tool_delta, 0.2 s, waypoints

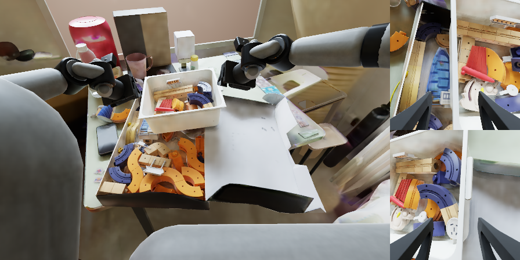R 105 348 559, -33 72 61, 94 29 16, 49. L -207 382 531, 22 72 66, 93 -36 7, 49. Base. Camera 608, 0 71 70, 100 -1 0

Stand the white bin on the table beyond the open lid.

R500500500500500500499 L500500500500500500499 B510498504
